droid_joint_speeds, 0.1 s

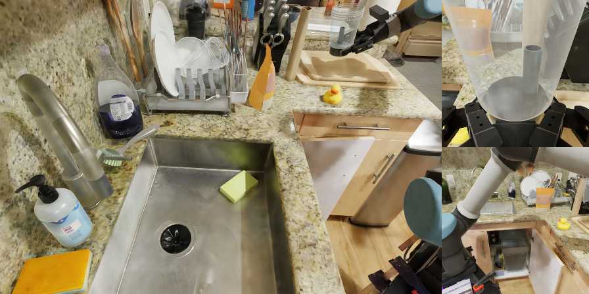R joints -231 -49 65 -78 -34 -124, 690 -316 308, 48 73 -48, 84 -55 0, 67. Camera 142 596 663, 60 -42 -68, -54 -84 3

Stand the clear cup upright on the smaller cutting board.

[-0.11, 0.44, -0.23, -0.22, 0.38, 0.11, 0.69]
